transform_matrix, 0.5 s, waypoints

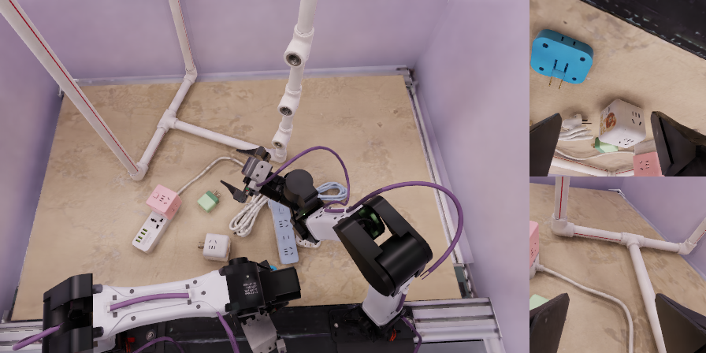R 365 13 143, 51 86 3, 81 -49 31, 81. L 94 -4 89, 3 0 -100, -43 90 -1, 87. Camera -9 -49 909, 41 -2 -91, -5 -100 0
right matrix: -0.283 0.815 0.506 0.365 0.138 -0.487 0.862 0.013 0.949 0.314 0.026 0.143; gripper: 0.081
left matrix: -0.904 -0.426 0.028 0.094 -0.426 0.905 0.003 -0.004 -0.027 -0.009 -1.000 0.089; gripper: 0.087

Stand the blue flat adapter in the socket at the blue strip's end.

right matrix: -0.278 0.817 0.506 0.365 0.144 -0.485 0.863 0.013 0.950 0.313 0.018 0.143; gripper: 0.080
left matrix: -0.981 -0.132 0.142 0.105 -0.134 0.991 -0.005 -0.041 -0.140 -0.024 -0.990 0.073; gripper: 0.088
